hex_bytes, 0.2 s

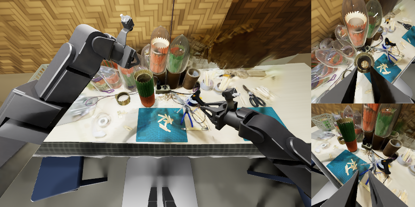R 203 360 198, -49 53 69, 82 0 58, 23. L -87 257 361, 44 72 54, 77 1 -64, 31. Base. Camera 614, 0 86 51, 100 0 0

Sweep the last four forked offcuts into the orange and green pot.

800800800800800800C167F380B80B8007F6802AD9800800800
